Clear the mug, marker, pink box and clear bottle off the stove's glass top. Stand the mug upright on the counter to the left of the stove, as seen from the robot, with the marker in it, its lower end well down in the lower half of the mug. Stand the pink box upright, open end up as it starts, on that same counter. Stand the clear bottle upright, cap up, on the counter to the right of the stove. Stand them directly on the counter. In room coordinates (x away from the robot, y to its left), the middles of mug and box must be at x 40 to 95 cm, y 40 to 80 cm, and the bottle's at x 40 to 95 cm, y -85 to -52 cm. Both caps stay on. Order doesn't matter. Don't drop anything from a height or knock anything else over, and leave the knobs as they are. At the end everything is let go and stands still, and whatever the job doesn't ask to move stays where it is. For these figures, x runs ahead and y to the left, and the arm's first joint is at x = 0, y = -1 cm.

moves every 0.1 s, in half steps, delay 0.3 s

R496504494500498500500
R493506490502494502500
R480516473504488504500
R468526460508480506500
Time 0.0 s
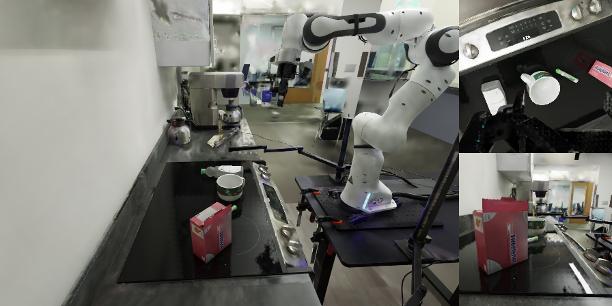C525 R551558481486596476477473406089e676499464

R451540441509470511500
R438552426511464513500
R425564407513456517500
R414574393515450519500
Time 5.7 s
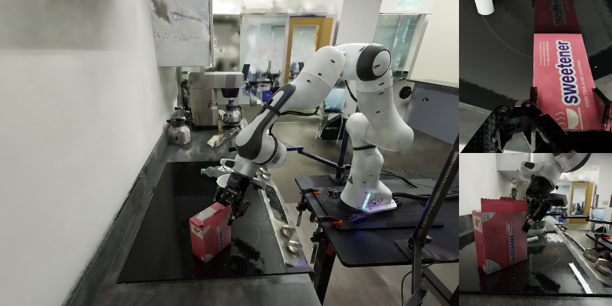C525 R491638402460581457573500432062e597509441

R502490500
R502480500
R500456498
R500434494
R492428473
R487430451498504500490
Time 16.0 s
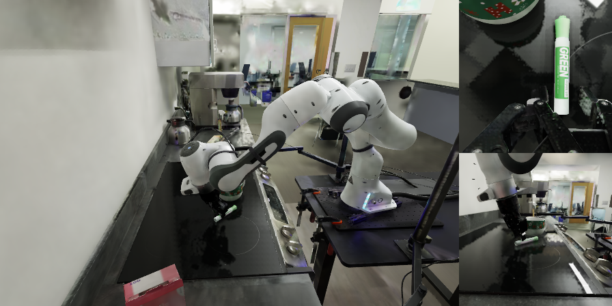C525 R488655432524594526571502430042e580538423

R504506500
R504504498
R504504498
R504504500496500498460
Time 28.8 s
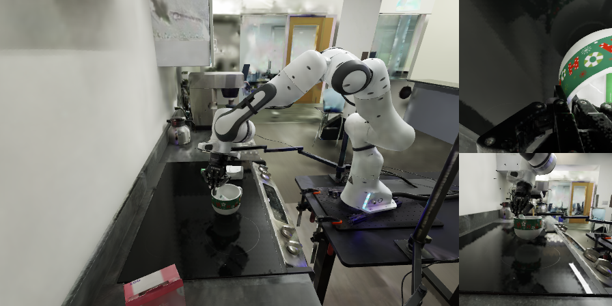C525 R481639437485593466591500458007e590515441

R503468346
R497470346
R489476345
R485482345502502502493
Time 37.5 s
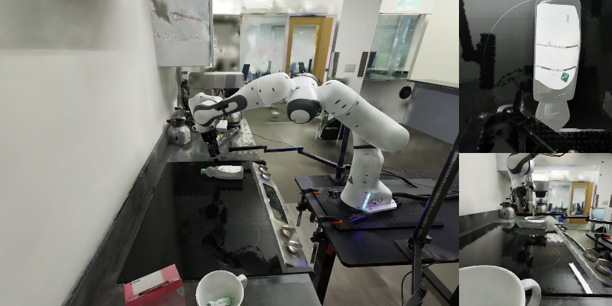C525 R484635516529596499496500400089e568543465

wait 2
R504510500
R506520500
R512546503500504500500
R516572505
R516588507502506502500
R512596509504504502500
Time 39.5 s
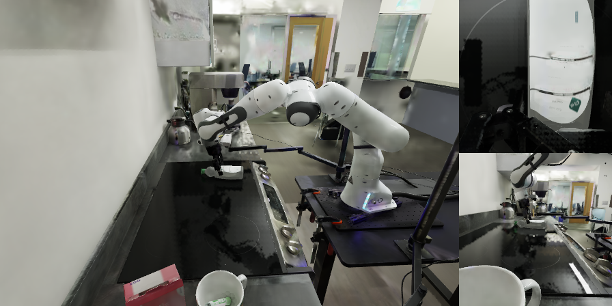C525 R489654515531595496493498400088e567546465

R498508506502500500460
R498510504502500500460
R498508504502500500460
R498508504502500500460
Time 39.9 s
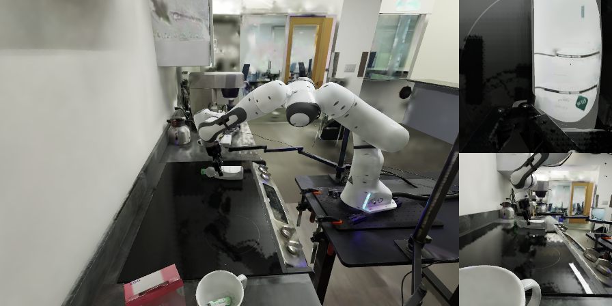C525 R489655516530595497493499400066e567546465

R498508504
R498508504
R498498504
R498488504
R498454504
R498424504
R500372508502498504490
R506330506502498506490
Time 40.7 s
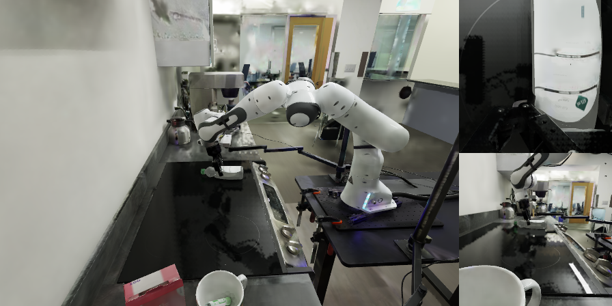C525 R489655516529596497493499400066e567545465

R517298515499494514490
R529284520499492522490
R542288533496488534490
R548298543497486544490
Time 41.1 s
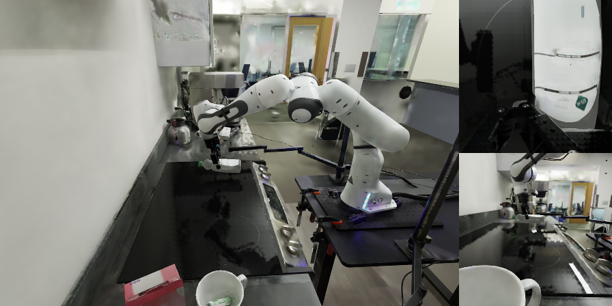C525 R485642518524597500494501400066e570540464

R557316559495484552490
R562330568495482556490
R567348584493480558490
R565362596493480558490
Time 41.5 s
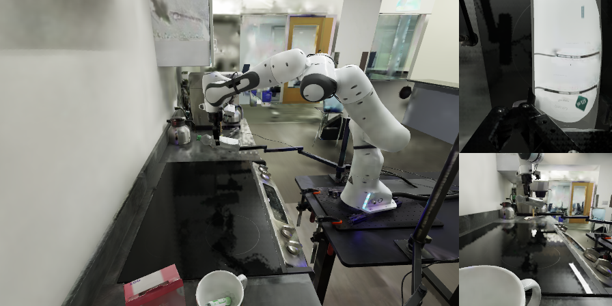C525 R484611527505600502498502400066e582521464

R562382612491480560490
R559398628490480562490
R554418639490480562490
R549432647492480562490
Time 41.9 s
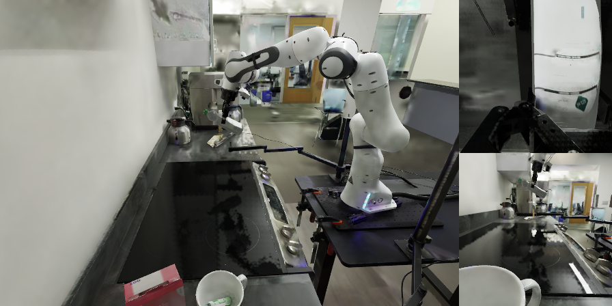C525 R491586546472596500506501400066e600506471

R543454653492478562490
R537470654493478560490
R527504654493476558490
R517534653493476556490
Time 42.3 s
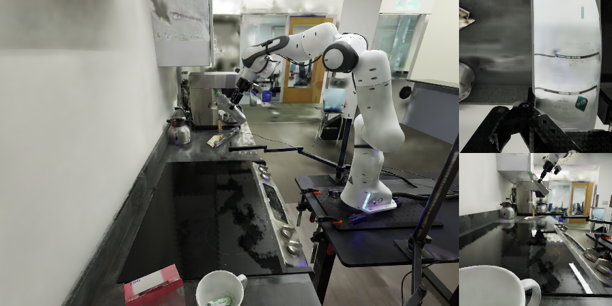C525 R500577568446584493511499401066e607504479

R506580637493476556490
R499612620491476556490
R493640594491476552490
R490652574491476550490
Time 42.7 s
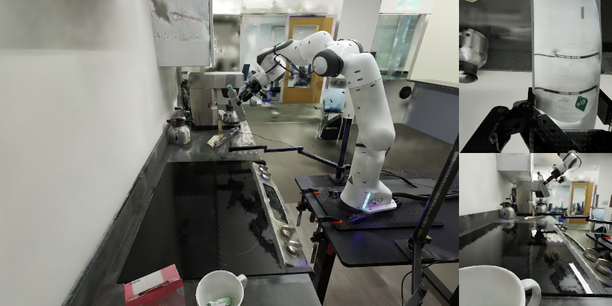C525 R508579591423563485518498402066e606511494

R485648551494478542490
R482640535496482534490
R479612521499484524490
R477588511501486516490
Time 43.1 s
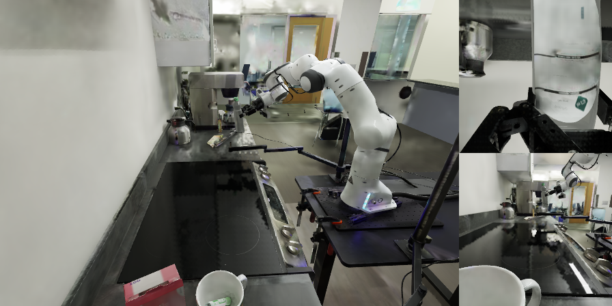C525 R511603606412541477524497403066e603530514

R478558505503488512490
R482538503505488510490
R486520503503490510490
R490512503503492510490
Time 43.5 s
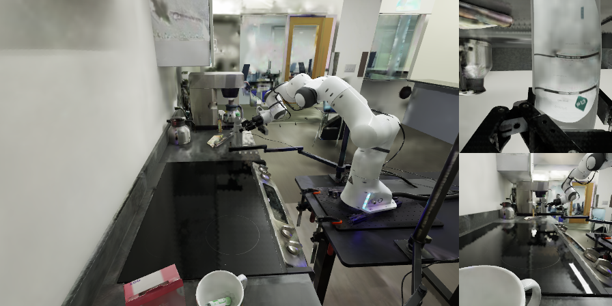C525 R511627609409533473527497404066e602548525

R492502504503492510490
R492502502504492508490
R494504498504492506490
R494508496504492506490
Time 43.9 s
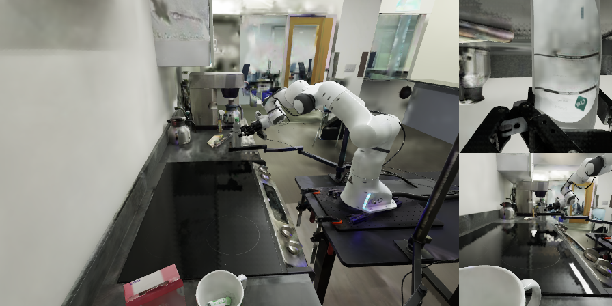C525 R510634609409531472528498404066e602555527

R496508496504492504490
R496508494504492504490
R496508494504492504490
R496508494504494504490
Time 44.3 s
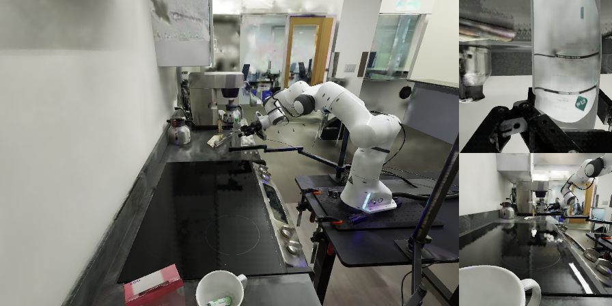C525 R509634610409531472529498404066e603557528

R496508494504494504490
R496506494504494502490
R496506494502494502490
R496508494502494502490
R496504494502494502523
R498502494502494502523
R498502494502494502523
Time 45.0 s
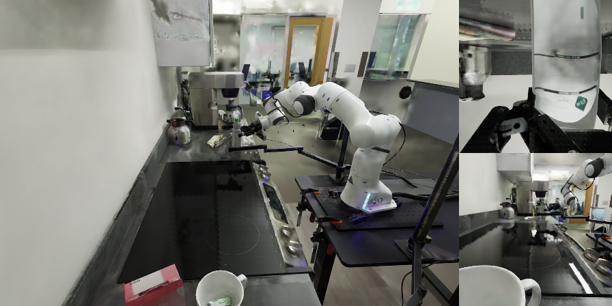C525 R509634610409530472529498404066e603558528

R498496494502494502517
R506480500502494502507
R514468505
R539444512
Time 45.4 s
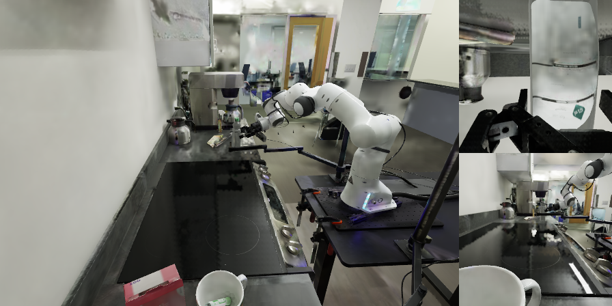C525 R509637609409530471530499404085e603559528

R561424518
R579406519
R589394519
R576404510
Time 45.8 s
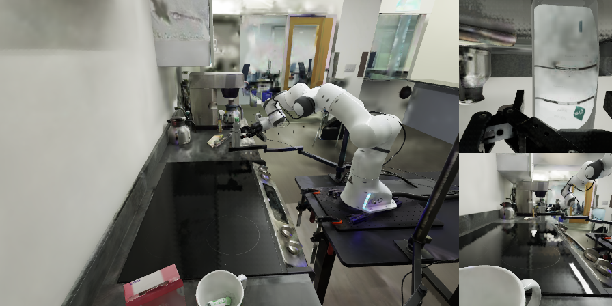C525 R511636611409530472529499404089e604559529

R558420499
R533444486
R517460479494496498500
R509468477494496498500
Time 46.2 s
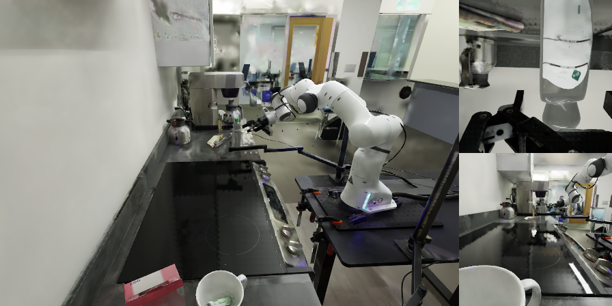C525 R522626617409529472530502405089e609555531

R507470476494496498500
R507468478496496498500
R505468478
R505470482
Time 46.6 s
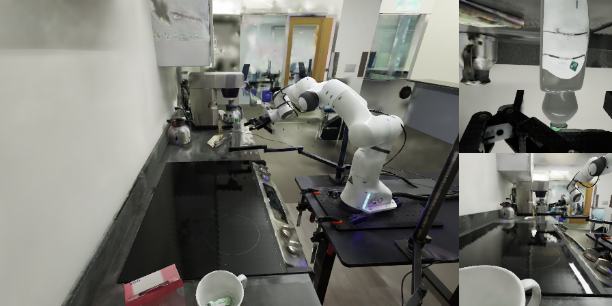C525 R524625617409529472530502405089e610553531

R505476488
R504488492
R504498496
R502506500
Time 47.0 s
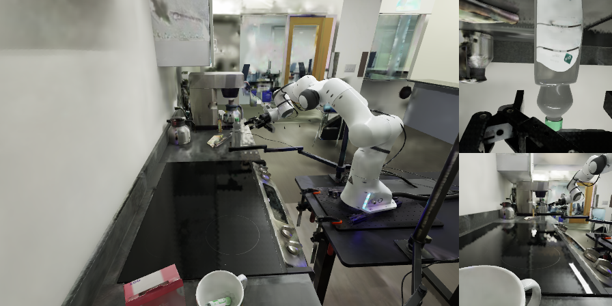C525 R525621615409529470532501405089e610550530

R500508502
R498506504
R498504504
R498502504
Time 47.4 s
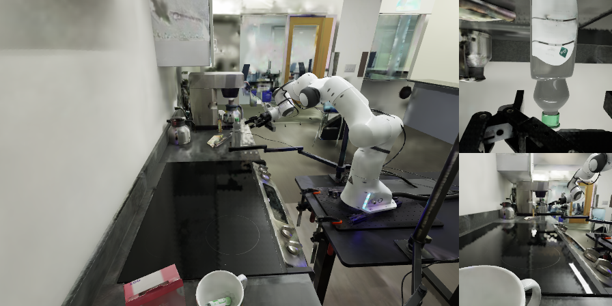C525 R526620614409530470532500405089e610548529

R498502504
R498502504
R498502504
R498502504
R498502504
R498502504
R498502504
R498504504
R500504504
R500504504
hold
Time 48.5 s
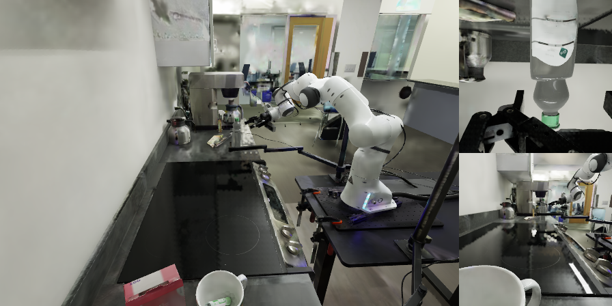C525 R525620614410530469532500405089e610549529

hold
hold
R500496502
hold
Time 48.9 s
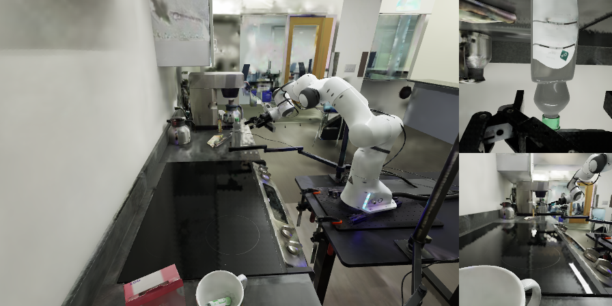C525 R525621614410530469532500405089e610549529

hold
hold
hold
hold
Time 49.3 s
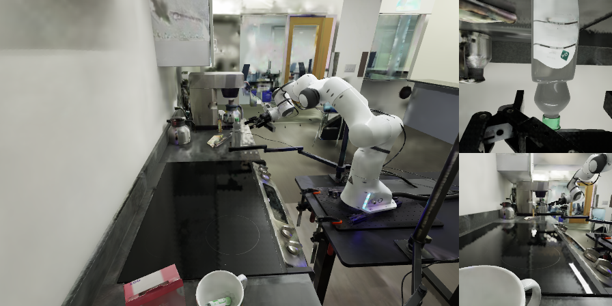C525 R525621615410530469532501405089e610549529

hold
hold
hold
hold
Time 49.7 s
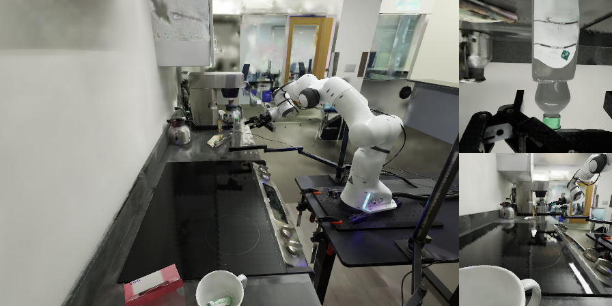C525 R525621615410530470532501405089e610549530

hold
hold
hold
hold
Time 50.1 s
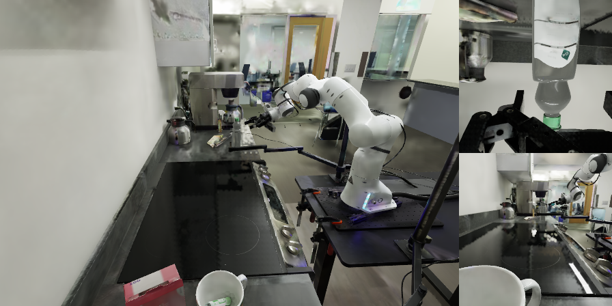C525 R525621615409530470532501405089e610549530

done
